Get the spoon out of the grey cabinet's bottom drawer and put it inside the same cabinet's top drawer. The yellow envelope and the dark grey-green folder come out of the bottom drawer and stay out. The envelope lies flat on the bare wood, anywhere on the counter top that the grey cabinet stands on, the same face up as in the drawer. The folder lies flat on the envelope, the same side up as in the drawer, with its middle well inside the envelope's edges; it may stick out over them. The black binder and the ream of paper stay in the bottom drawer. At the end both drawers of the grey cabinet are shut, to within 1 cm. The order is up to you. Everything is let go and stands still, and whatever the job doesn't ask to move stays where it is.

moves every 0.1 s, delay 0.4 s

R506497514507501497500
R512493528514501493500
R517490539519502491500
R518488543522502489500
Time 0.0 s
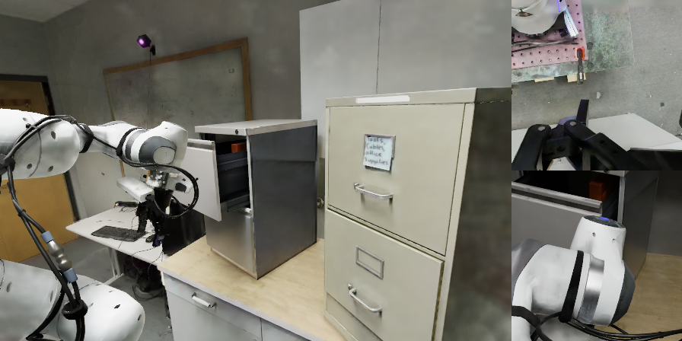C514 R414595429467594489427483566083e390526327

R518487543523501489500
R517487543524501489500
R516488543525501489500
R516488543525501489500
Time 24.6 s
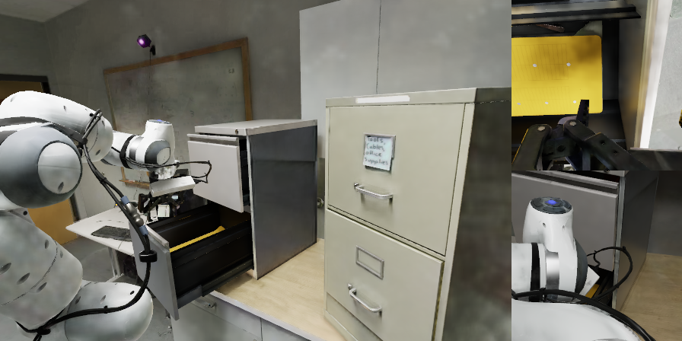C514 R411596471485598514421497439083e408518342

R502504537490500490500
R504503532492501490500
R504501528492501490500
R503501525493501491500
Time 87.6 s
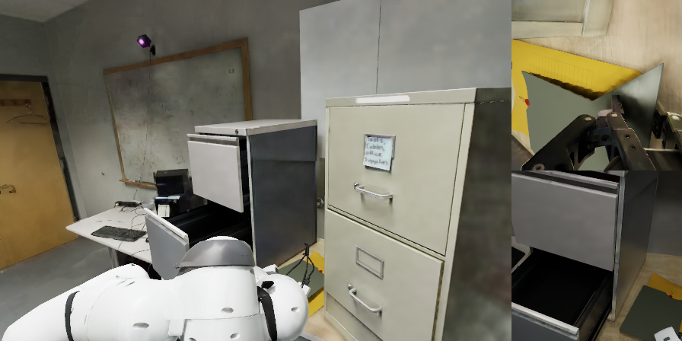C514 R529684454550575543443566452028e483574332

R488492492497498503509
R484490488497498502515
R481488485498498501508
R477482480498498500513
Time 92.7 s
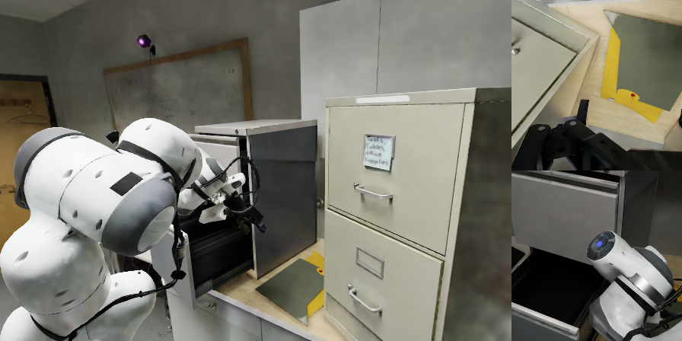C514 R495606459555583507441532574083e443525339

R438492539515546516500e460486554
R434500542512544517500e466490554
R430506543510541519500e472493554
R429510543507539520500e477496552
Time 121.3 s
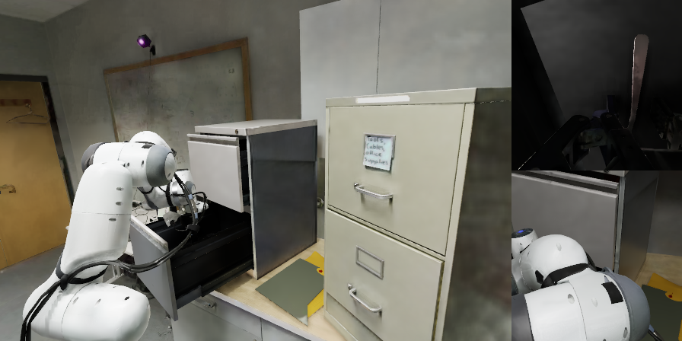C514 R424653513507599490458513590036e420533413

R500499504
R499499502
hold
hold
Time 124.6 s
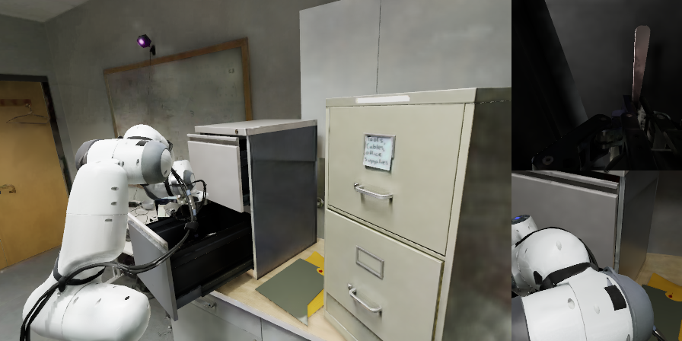C514 R428638514512599491458513590006e418529408

R529448443507490504494
R533453442506490503494
R532465447505491503494
R529475453504492503494
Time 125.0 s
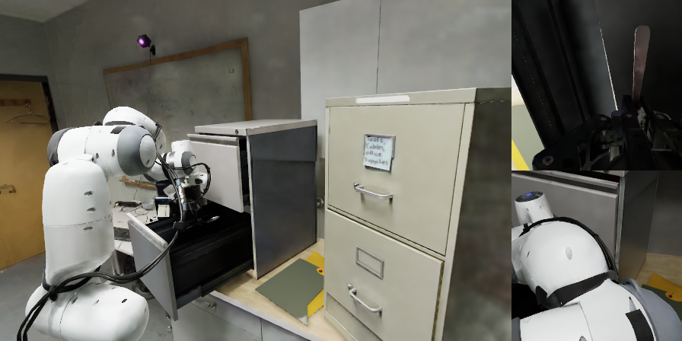C514 R434619507510599499453506588006e416521393

R526483459504492503494
R517491470503493503494
R517492472503494503494
R519491472503493503494
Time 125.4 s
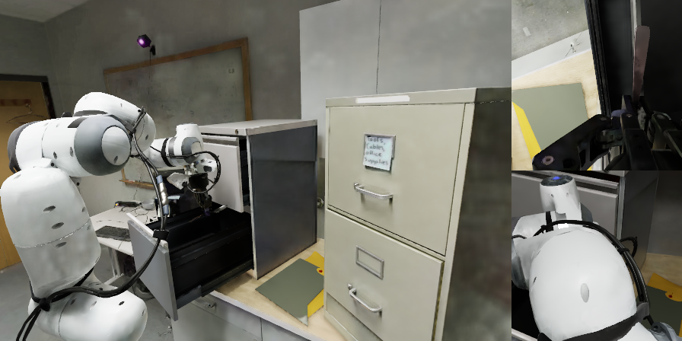C514 R446603493509599505446501584006e412516374

R524488469503493502494
R519489474503494502494
R521488475503494502494
R523486477503494502494
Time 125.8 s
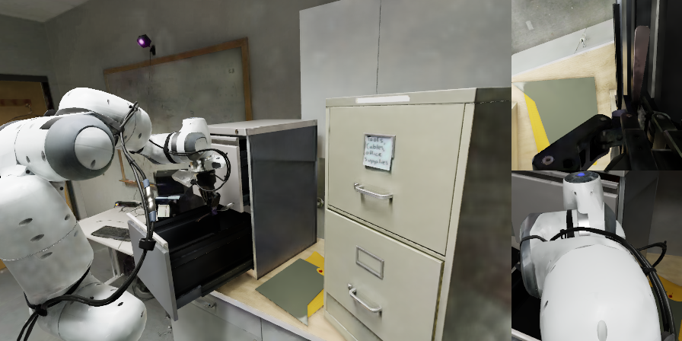C514 R456597481508599507441499581006e410515364

R529485477503493502494
R523488482503494502494
R526487493503495502494
R529484503503495502494
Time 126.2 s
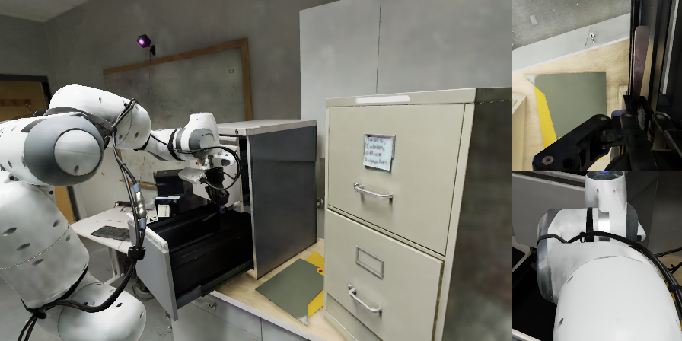C514 R464593474508599508438498579006e409515359

R535481511502495502494
R530485513502496503494
R530487523501496503494
R530489532501497503494
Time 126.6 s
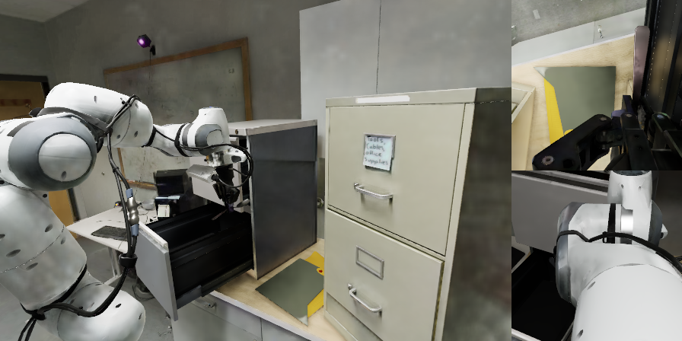C514 R473589468508599510436497576006e410515357

R533488540501497503494
R528491536501497503494
R530491538501497503494
R529491537501497503494
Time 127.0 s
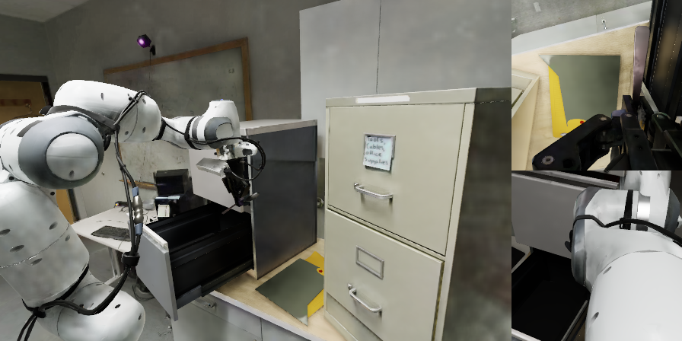C514 R482584469508599512434496575006e412515360

R528490536502497503494
R526491534502497503494
R519494526501497503494
R516495523501497502494
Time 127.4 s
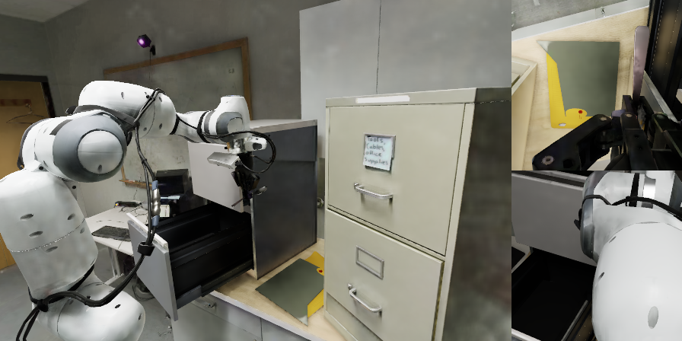C514 R489581477507599512434496575006e417515370

R514495521502497502494
R513495520502497502494
R512495518502498503494
R511496517502498503494
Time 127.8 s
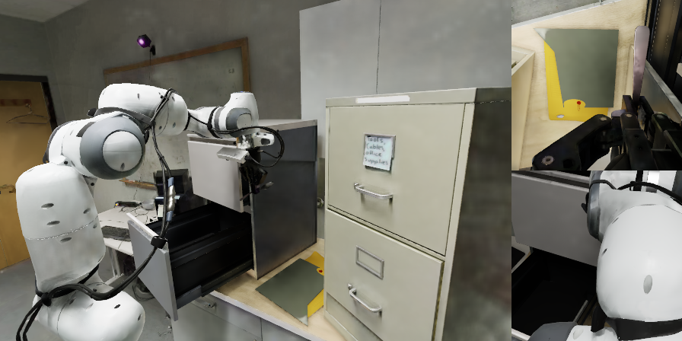C514 R496579484507599512434496575006e422517378

R511497517502497503494
R510497516502497502494
R510498516502497502494
R508498514502497502494
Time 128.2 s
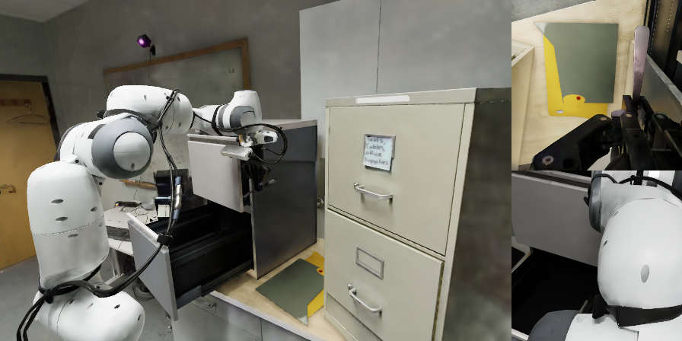C514 R498578487507599512434496575006e424518382

R506499512502497503494
R504500510502497503494
R504500509502497502494
R503500508502497502494
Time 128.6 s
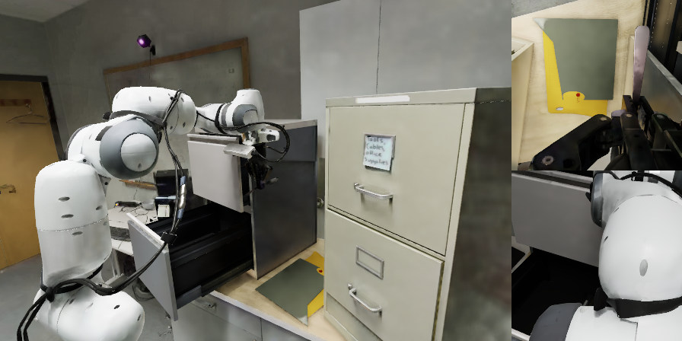C514 R500577490507599512434496575006e426519385

R503500508502497502494
R503500506502498502494
R502501504
R501501503
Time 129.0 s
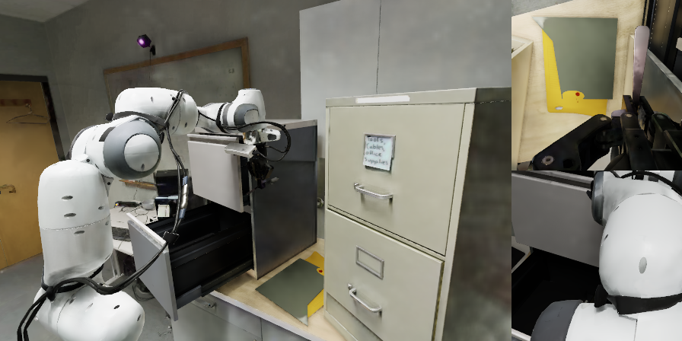C514 R501576490506599512434495575006e426520386

hold
hold
R498499500
R498499499
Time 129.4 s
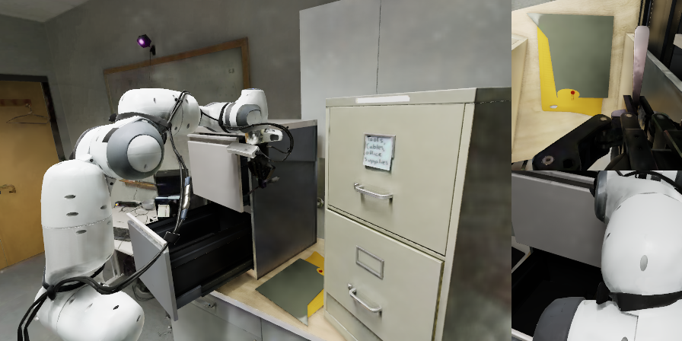C514 R502577492504599513433493573006e427520387

hold
hold
hold
hold
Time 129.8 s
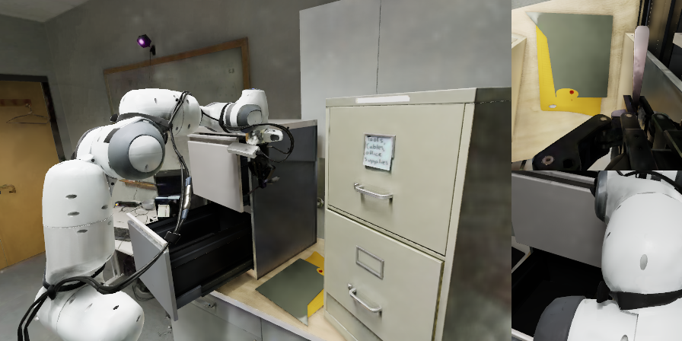C514 R502577493504599514432493573006e428521387

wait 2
R494500503
R490500506
R487499510
R485499512
R486499512
R488499512
R492499509
R496500508
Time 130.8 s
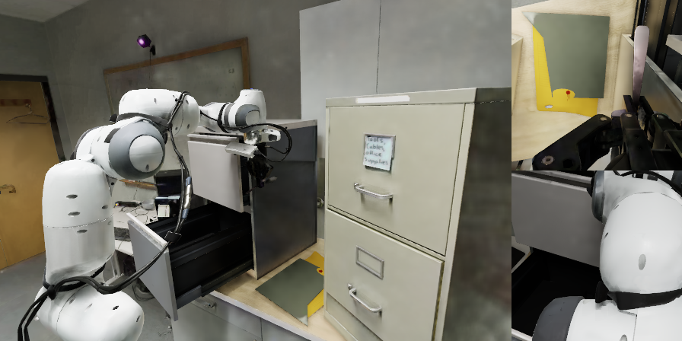C514 R499577494504599514431492572006e427521388

R497500504
R497501501
R496501498
R493501496
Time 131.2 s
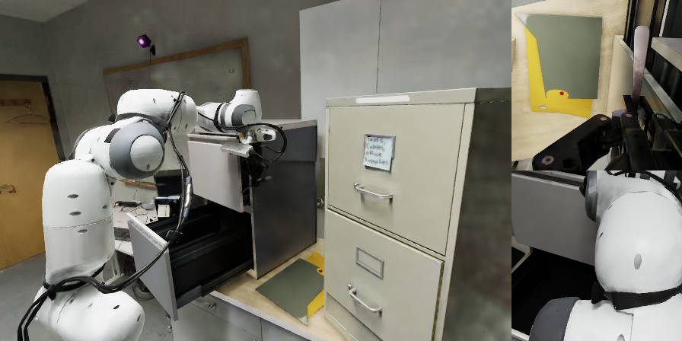C514 R496576497503599514431492572006e427521388

R491501492
R488501489
R483501484
R479502480
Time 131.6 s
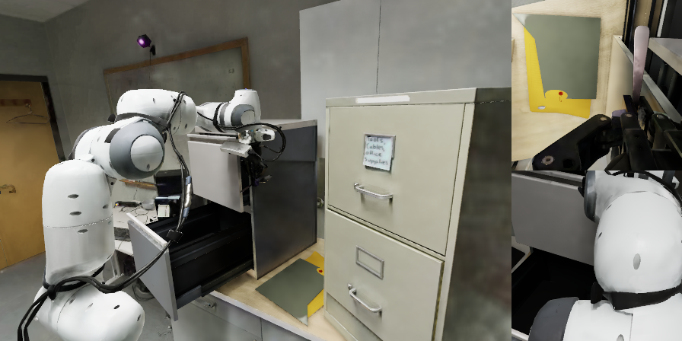C514 R495576497503599514431492572006e427521388

R473502474
R468502470
R462501464
R457501459
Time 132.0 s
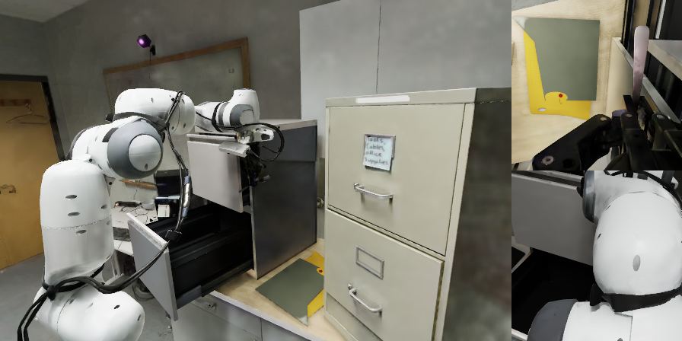C514 R493576496503599514432491573006e426520387

R463501464
R461501463
R459502461
R459503461500500497494
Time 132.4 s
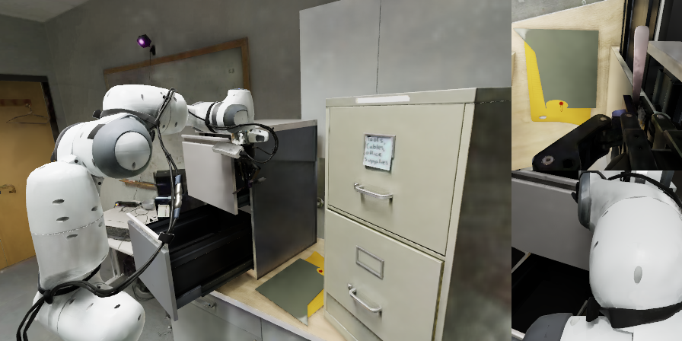C514 R488576492502599514433491574006e423518382

R457504459500500497494
R455504457500499497494
R454504457501499497494
R453504456501499497494
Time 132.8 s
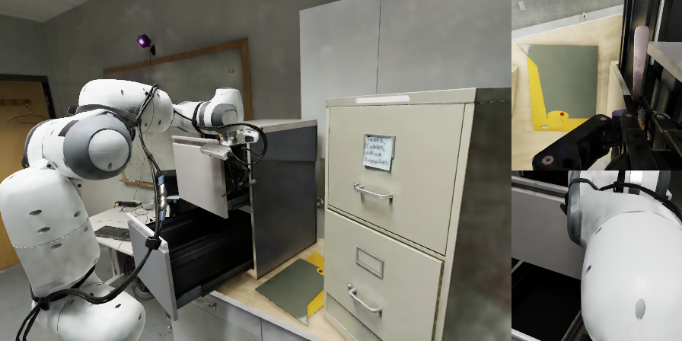C514 R478575483502599513433491574006e416515370

R453504456501499497494
R459504461501500497494
R461504462
R464504465
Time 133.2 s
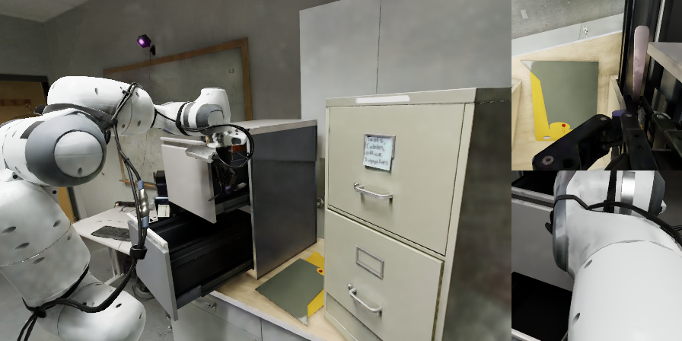C514 R468575473502599513433492574006e410515359

R469504470
R472504472
R476504475
R480505479
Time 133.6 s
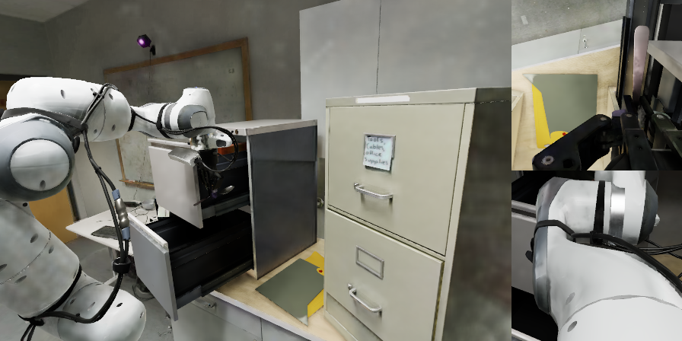C514 R458575464502599514433491574006e405517347

R483505482
R484505483
R485505484
R486505484
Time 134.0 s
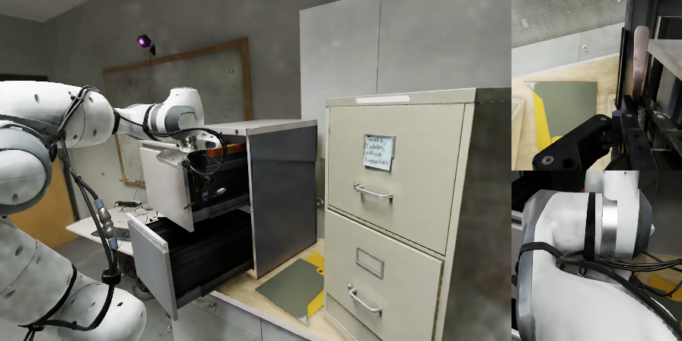C514 R452575459503599514433491574006e401519340

R487505486
R487505486
R487505485
R488505486
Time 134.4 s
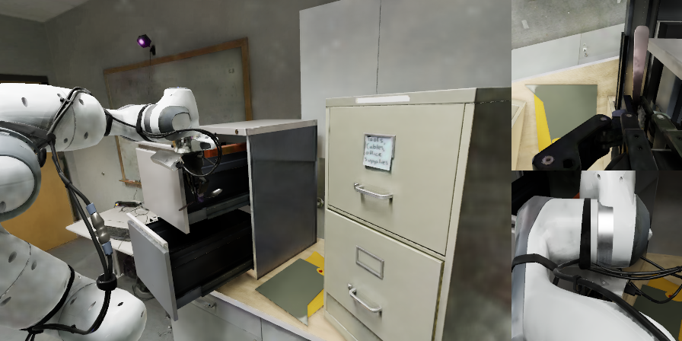C514 R449575456503599515433491574006e400520336

R489505488
R491505489
R492505491
R493505491
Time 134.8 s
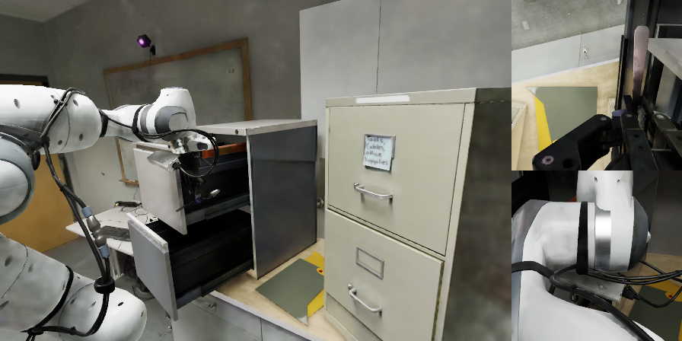C514 R447575455504599515433492574006e399521334

R494505492
R494505492
R496504494
R498503496
